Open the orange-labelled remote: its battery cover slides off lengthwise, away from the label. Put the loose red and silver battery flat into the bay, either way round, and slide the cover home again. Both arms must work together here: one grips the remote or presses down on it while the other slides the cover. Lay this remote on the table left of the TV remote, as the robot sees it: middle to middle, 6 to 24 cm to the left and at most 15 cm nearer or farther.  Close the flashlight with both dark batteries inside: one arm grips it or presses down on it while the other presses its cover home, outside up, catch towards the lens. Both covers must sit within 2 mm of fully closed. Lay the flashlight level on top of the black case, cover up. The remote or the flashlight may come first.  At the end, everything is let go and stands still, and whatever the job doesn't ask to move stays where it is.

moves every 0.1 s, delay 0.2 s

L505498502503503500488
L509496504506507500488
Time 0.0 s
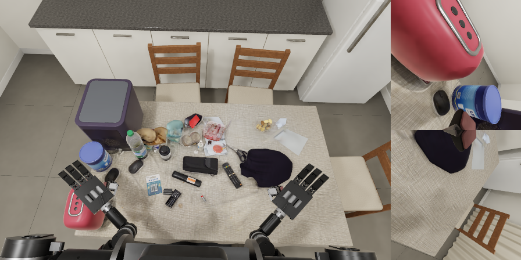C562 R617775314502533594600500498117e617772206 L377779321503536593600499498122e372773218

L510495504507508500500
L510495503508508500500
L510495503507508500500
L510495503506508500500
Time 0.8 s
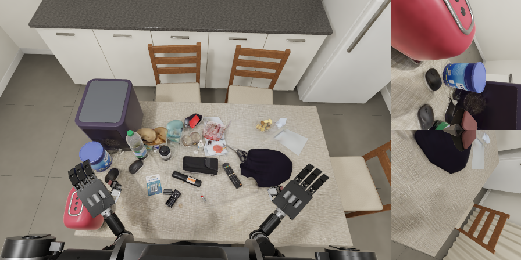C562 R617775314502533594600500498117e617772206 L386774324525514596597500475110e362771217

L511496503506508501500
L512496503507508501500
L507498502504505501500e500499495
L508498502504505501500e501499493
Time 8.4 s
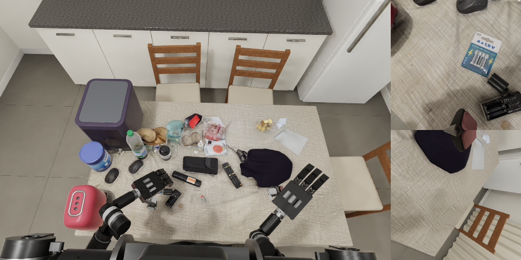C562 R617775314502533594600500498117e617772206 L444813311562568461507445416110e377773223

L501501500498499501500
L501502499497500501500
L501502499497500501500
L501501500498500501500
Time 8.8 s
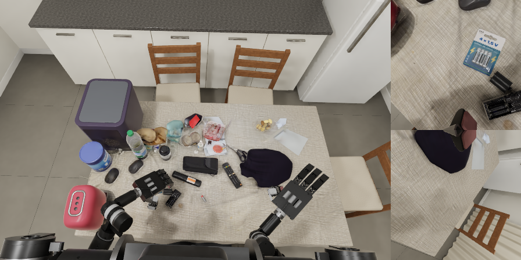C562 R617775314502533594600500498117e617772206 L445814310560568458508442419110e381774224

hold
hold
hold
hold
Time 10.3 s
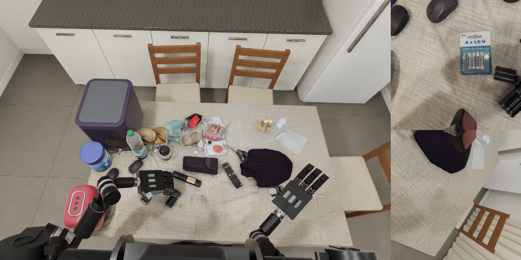C562 R617775314502533594600500498117e617772206 L440815315531564430472436428110e365770254

L492500509498517499500
L493500508499518500500
L493499508499518500500
L493499509498517500500
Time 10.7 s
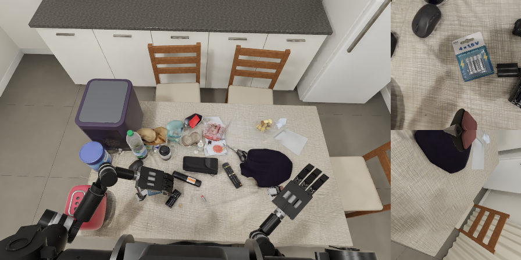C562 R617775314502533594600500498117e617772206 L436816318511562423453435441110e364765269

L493500509498517500500
L494500508498518500500
L494501507498516500500e507483529
L495502507499514500500e507484525
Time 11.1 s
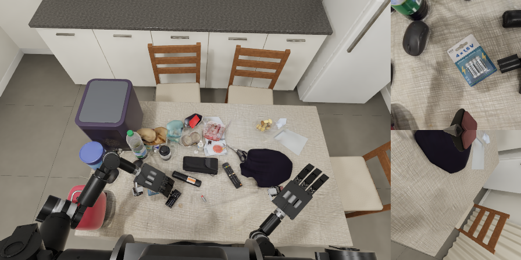C562 R617775314502533594600500498117e617772206 L433816322488561421438434458110e367759282

L496507505499508500500
L499511502499502500500
L500507500
L501507500
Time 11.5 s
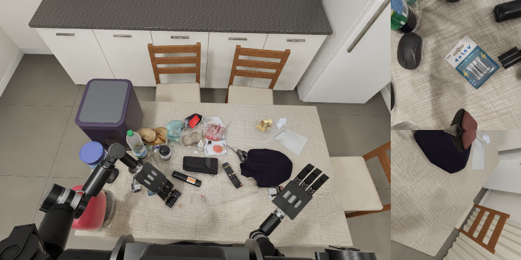C562 R617775314502533594600500498117e617772206 L431819324475559423432433470110e370754291

L501512500
L500508499
L503503496
L507503494
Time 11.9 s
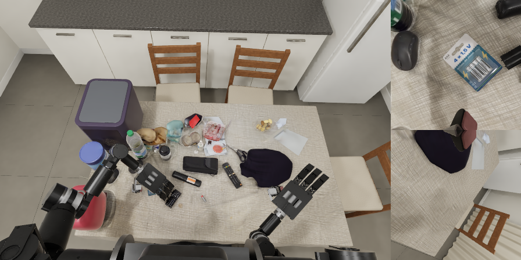C562 R617775314502533594600500498117e617772206 L431823324475559423432433471110e372754290

L508502491
L508500489
L505500493
L505500493
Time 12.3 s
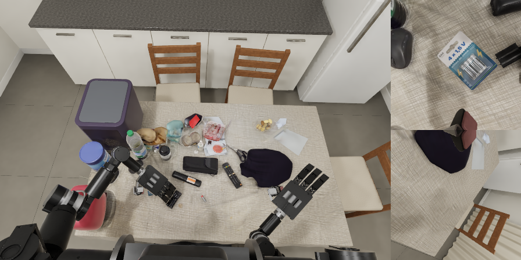C562 R617775314502533594600500498117e617772206 L434824321475559423432433471110e372756289

L507500490
L505501492
L503496495
L503491495
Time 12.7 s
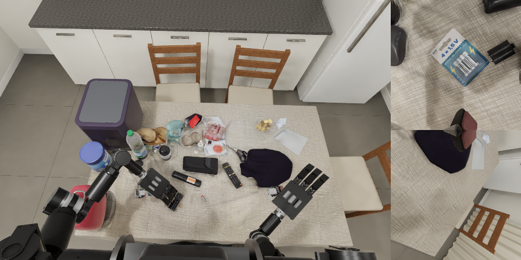C562 R617775314502533594600500498117e617772206 L437824317475559423432433471110e372757286

L501486499
L499482502500499500500
L501487501501492500500
L503494499502487500500
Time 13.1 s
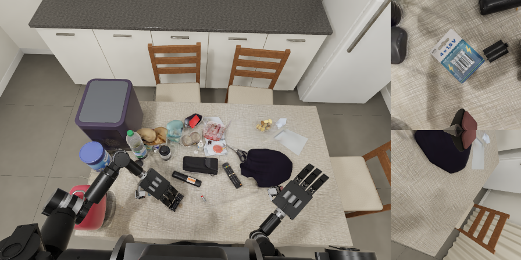C562 R617775314502533594600500498117e617772206 L437819316475559423432433471110e371758285

L503499497502485500500
L504501497502483500500
L504501496502482500500
L504501496502482500500e487509474
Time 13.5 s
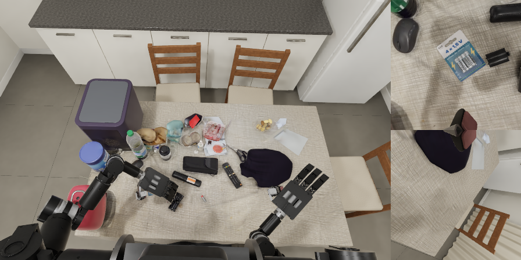C562 R617775314502533594600500498117e617772206 L439816316492561421440433455110e366761278

L504501496502483500500e489508474
L503501496502483500500
L504501496501483500500
L504502496501484500500
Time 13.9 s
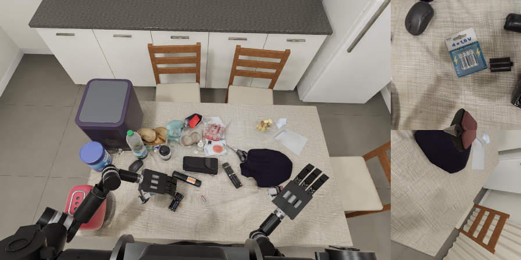C562 R617775314502533594600500498117e617772206 L441816314514563424455435438110e362766266

L503501497501490500500
L502501496501491500500
L503500497501488500500
L503501497501489501500
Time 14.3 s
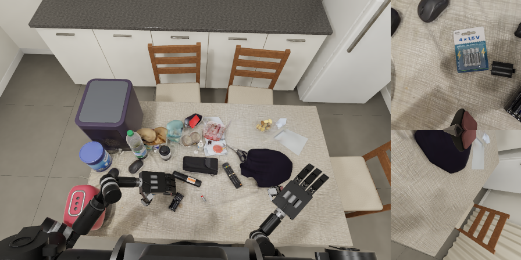C562 R617775314502533594600500498117e617772206 L442816313530564429470436429110e362769256

L503501498501490500500
L503500497501491500500
L503500497501492500500
L503500498501493500500
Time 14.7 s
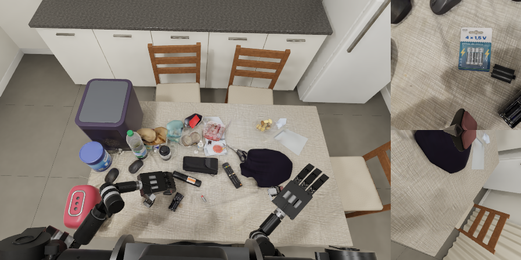C562 R617775314502533594600500498117e617772206 L443817312542565437483437424110e365771247

L502501498500495500500
L502501498500495500500
L502500499501494500500
L502500499501494500500
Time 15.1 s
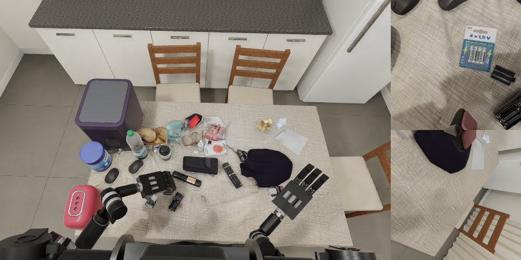C562 R617775314502533594600500498117e617772206 L444817312548566442491438422110e368773241

L502500498500493500500
L502500498500493500500
L502501498501496500500
L502500498501496500500
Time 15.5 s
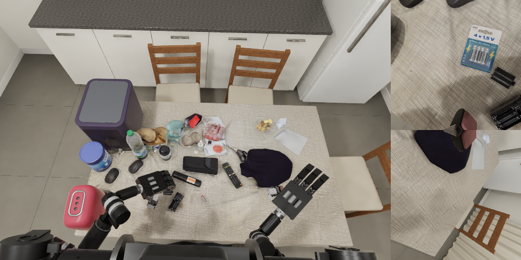C562 R617775314502533594600500498117e617772206 L445817311554566448499439421110e372774236

L502500498500493500500
L502500498500493500500
L502500498500494500500
L501501499500497500500
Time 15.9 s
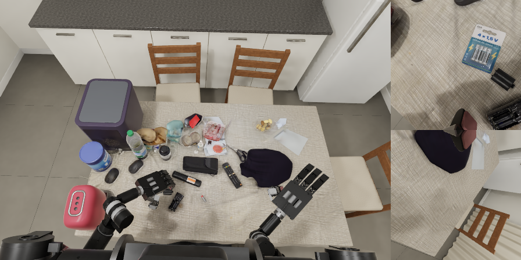C562 R617775314502533594600500498117e617772206 L446817311558567453506439421110e376774230

hold
hold
hold
L498505498
